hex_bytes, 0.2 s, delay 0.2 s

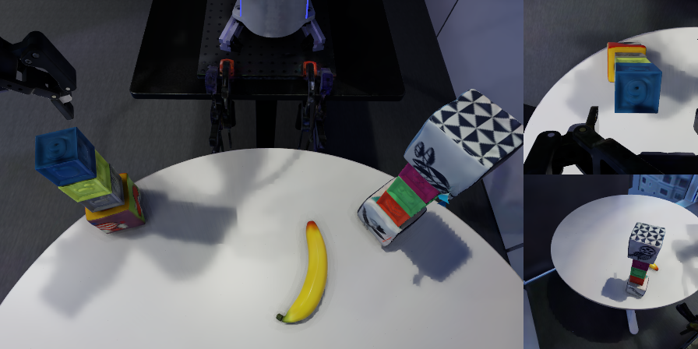R -270 323 231, 0 100 0, 96 0 28, 88. Camera 615, 0 89 45, 100 0 0

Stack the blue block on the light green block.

done
